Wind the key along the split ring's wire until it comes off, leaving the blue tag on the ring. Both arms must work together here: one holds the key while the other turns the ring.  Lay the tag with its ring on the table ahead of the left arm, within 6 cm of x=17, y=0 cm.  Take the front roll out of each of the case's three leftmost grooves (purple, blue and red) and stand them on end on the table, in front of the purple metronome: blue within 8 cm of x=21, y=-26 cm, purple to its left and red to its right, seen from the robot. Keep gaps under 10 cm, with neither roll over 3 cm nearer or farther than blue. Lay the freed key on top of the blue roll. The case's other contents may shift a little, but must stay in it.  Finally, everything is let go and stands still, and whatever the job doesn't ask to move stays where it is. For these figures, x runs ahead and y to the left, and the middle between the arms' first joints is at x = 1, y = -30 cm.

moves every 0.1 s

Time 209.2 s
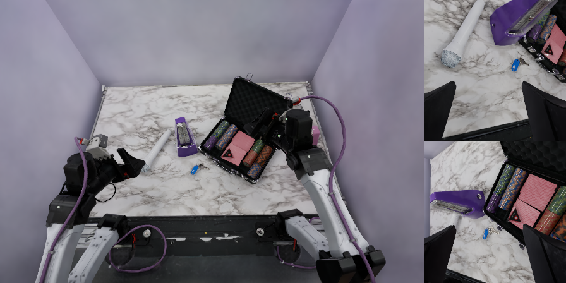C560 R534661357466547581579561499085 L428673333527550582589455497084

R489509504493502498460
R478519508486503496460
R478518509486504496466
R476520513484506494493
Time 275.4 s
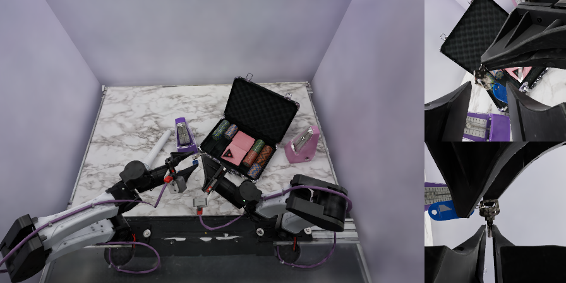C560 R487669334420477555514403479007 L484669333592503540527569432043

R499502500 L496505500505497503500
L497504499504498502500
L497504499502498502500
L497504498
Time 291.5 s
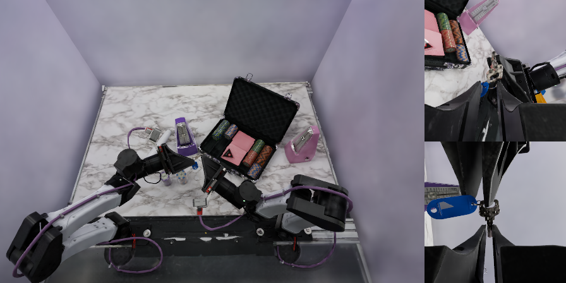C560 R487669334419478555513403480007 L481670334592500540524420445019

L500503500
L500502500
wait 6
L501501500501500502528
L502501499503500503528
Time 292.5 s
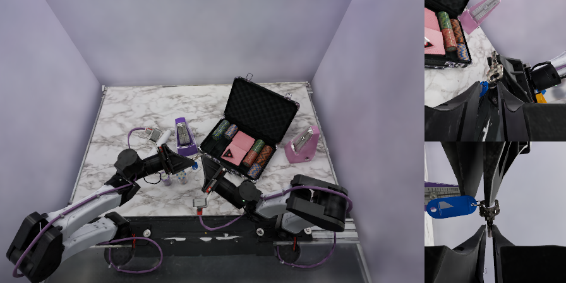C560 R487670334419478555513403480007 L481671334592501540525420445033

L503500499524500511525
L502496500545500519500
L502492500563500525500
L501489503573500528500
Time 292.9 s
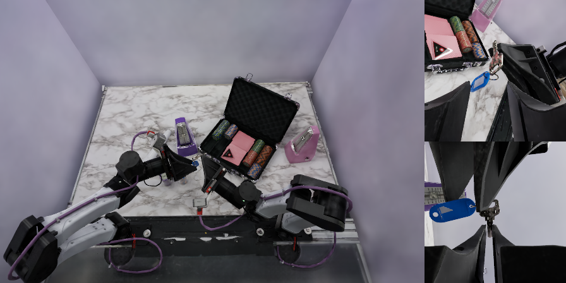C560 R487670334419478555513403480007 L482673332592504538535448422046

L500487506577499529500
L499489509579498531500
L498489510580497531500
L497489510580497531500
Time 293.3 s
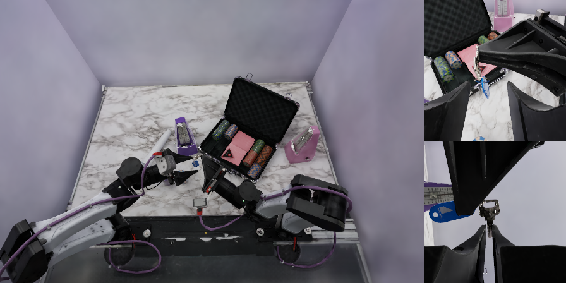C560 R487670334419478555513403480007 L483672331593504537536522409046

L498492510566497526500
L499494508552496521500
L500493507537496513500
L500493505526497508500
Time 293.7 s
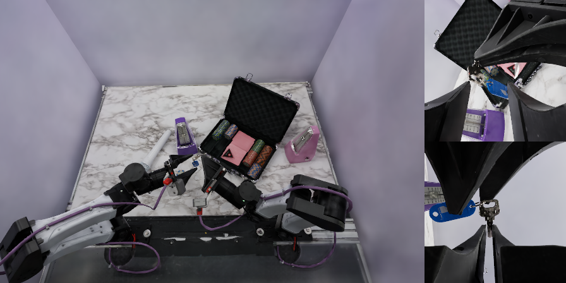C560 R487670334419478555513403480007 L484672331592506539525569432046

L499494504516497504500
L500491504510498501500
L501490502506499498500
L501490501504499497500
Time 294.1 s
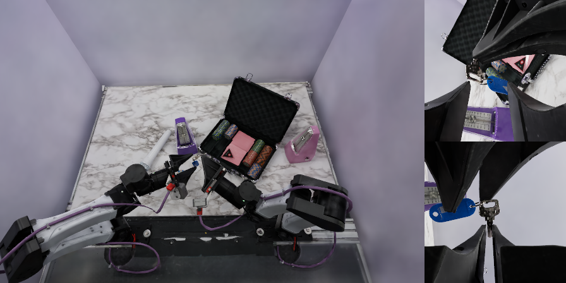C560 R487670334419478555513403480007 L483673332591507541522576438046

L501490501503499497500
L501490501502499497500
L501491501502499497500
L501492501502499497500
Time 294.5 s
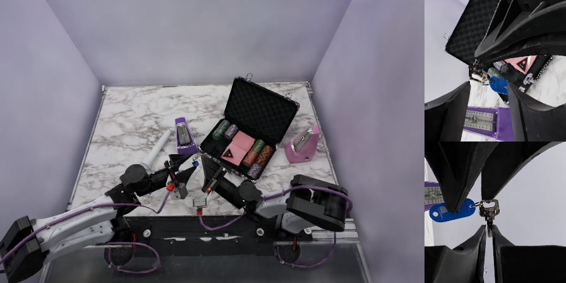C560 R487670334419478555513403480007 L483672332591506542523577440046

L501493500501500497500
L501496500
hold
hold
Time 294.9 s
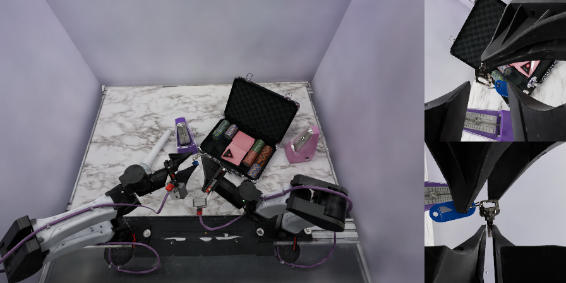C560 R487670334419478555513403480007 L483670332591503542525577441046

hold
hold
L500501500499500500462
L500501500499500500462
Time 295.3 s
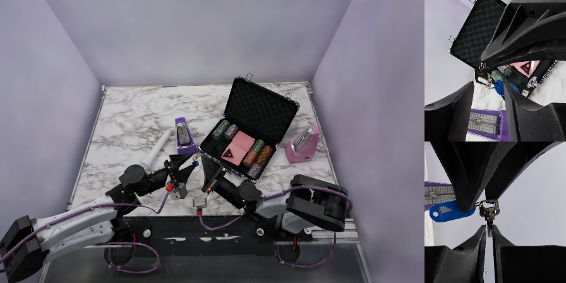C560 R487670334419478555513403480007 L483670333591503542525577441028

L500501500499500500472
L500502499499500501490
L500502499499500501490
L500502499499500501490
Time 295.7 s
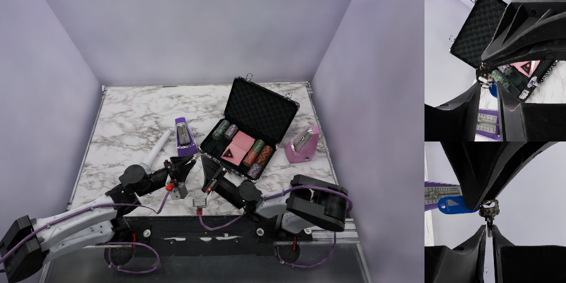C560 R487670334419478555513403480007 L483670333591503542525577441019

L497502499501500501490
L495503499502500502490
L495504499501500501490
L496505498499501501490
L497506498492501498490
R502500501 L498505498484501495490
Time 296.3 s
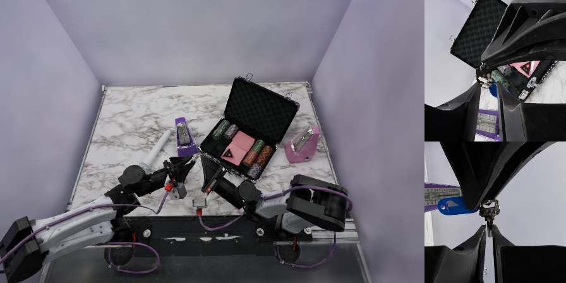C560 R487669334419478554513403480007 L483670332591502542526575440019

L498505498478501492490
R502500501 L498504499474501490490
R502500502 L498502500473500489490
R502500502 L498500500472500489490
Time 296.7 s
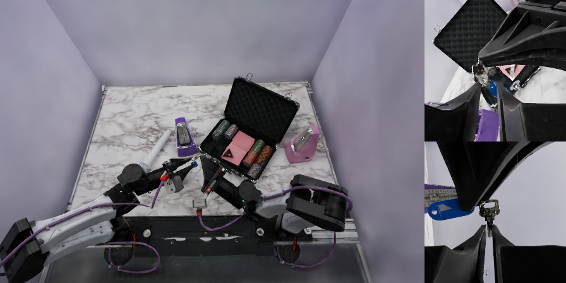C560 R486670334418479554512403480007 L483671332591503541532558425019

R503499502 L498498501472500489490
R503498501 L498496501472500489490
R503498501 L498496502472500489490
R503498502 L499497502472499489490
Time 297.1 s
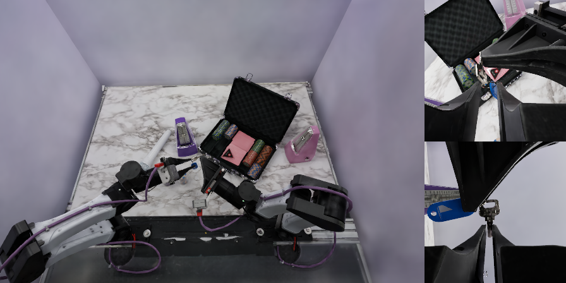C560 R486670333418479553512403480007 L482671332592502540537533413019

R503498502 L499497503472499489490
R503498502 L499497503472499489490
R502498501 L499497503472500489490
R502498501 L499497502472500488490
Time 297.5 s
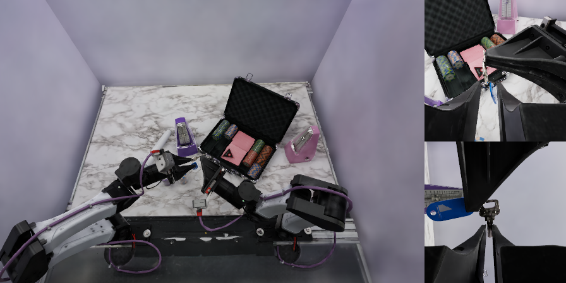C560 R486670334418479553512403480007 L482671332591503540540505409019

R502498501 L499496501472500488490
R502498501 L499496500472500488490
R502498501 L500496500473501488490
R502498501 L500496500473501488490
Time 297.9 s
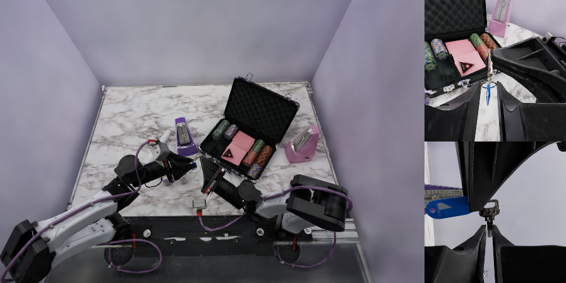C560 R486670334418479553512403480007 L482672333591502541541477412019

R502498501 L501496500473501488490
R502498501 L501496499473502488490
R502498500 L501496499473502488490
R501498500 L501496499473502488490
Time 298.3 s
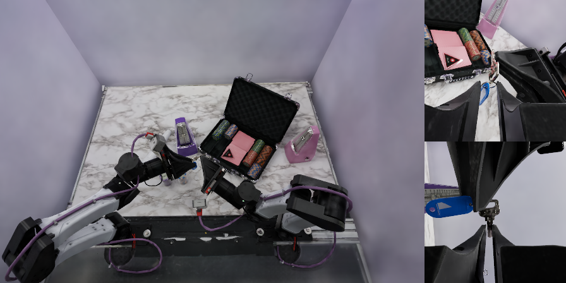C560 R486670334419479554512403480007 L482672334591502542537451421019

R501498500 L501497498473502488490
R501498500 L501497498474502488490
L500498497476502489490
L500499497479502491490
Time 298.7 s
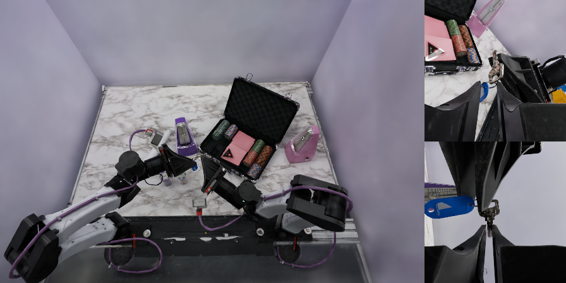C560 R487669334419478555513403480007 L482671334591501542530429436019

L499500497484502493490
R499502499 L499501497488503495490
R499503499 L499502497493503497490
R498503499 L499502497496503499490
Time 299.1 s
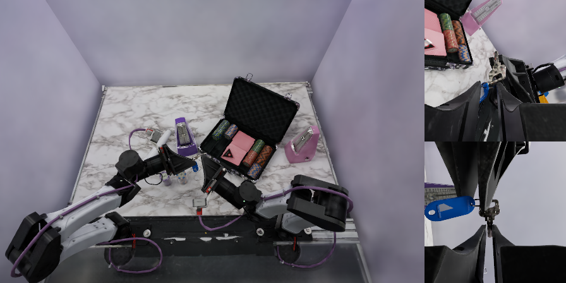C560 R487669334420477555514403480007 L482671334591501542526420445019

R498503499 L499502497
R498503499 L499503497
R498503499 L499503497
R499504499 L499503498
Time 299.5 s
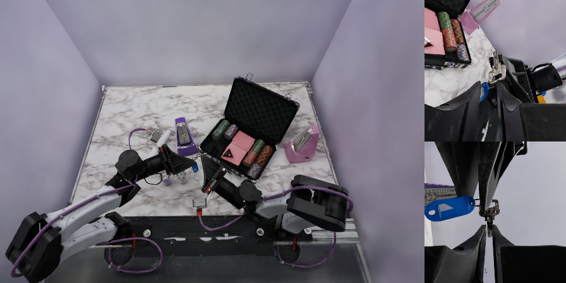C560 R487669334419477554514403479007 L482671334591501541525420446019

R499504500 L499503498
R499503500 L500503499
R499503500 L500503499
R500503501 L500503499
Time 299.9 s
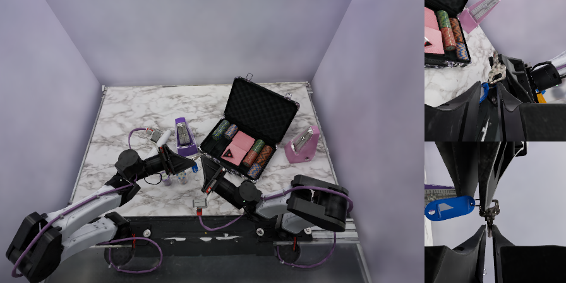C560 R487669334419477554514403479007 L482671334592501540524420446019

R500503501 L500502499
R500503500 L500502499
R500503500 L500502499
R500503500 L500502499
R500503500 L500502499
R500502500
hold
